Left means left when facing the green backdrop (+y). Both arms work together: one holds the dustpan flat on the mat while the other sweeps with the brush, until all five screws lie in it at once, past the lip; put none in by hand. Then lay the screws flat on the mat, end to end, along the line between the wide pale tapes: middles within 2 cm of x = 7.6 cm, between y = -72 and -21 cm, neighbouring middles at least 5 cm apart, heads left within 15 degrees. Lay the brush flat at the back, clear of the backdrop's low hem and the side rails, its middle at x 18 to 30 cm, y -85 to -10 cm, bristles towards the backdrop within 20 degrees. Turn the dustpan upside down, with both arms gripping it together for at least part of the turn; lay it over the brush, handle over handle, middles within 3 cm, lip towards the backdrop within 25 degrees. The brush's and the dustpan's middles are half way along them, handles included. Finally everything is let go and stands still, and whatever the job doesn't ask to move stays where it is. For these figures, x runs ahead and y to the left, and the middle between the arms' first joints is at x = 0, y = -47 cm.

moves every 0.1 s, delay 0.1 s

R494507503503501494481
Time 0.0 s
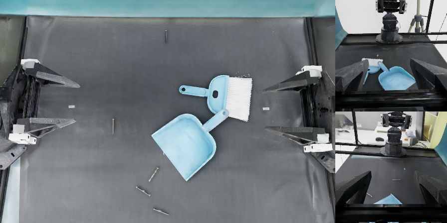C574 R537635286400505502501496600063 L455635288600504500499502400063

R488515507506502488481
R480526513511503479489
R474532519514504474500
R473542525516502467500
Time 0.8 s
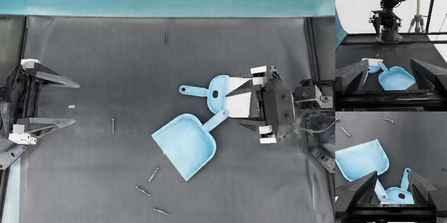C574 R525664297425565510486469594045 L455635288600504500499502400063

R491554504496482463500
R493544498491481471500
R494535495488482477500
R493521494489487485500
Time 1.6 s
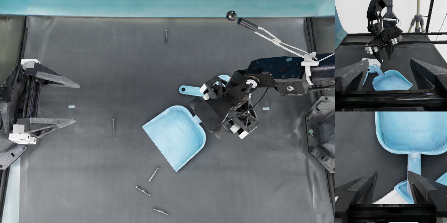C574 R523691295475595481442501581045 L455635288600504500499502400063

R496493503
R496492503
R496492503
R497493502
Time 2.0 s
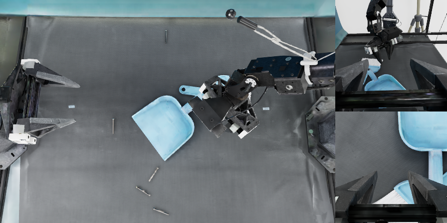C574 R523691295475595480442501582045 L455635288600504500499502400063

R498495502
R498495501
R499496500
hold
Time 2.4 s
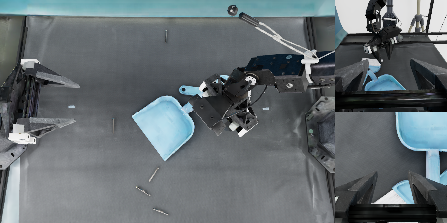C574 R522690295473594480442501582045 L455635288600504500499502400063

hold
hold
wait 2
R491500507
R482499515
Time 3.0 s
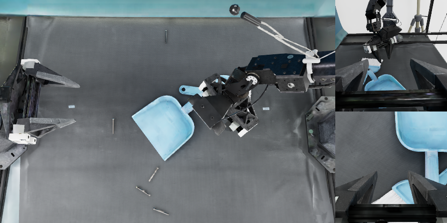C574 R521689296472594481442500582045 L455635288600504500499502400063

R478501520
R480504520
R483504517
R486504514
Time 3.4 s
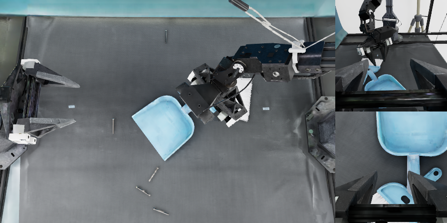C574 R514688302472594481443500582045 L455635288600504500499502400063

R489504510
R494504506
R495504506
R495504506
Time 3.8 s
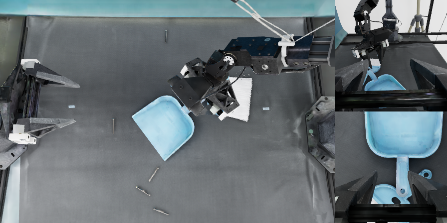C574 R511688305472594481443500582045 L455635288600504500499502400063

R494505507
R495504507
R495504507
R495504506
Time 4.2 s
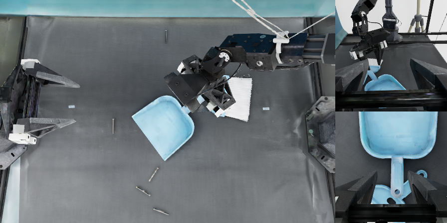C574 R510689307472594481443500582045 L455635288600504500499502400063

R497505504
R499504501
R500504500
R500503501
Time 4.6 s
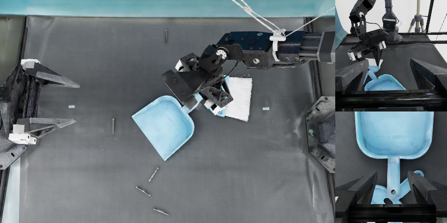C574 R509689308472594481443500582045 L455636288600504500499502400063

R500503500
R501504500
R500503500
hold
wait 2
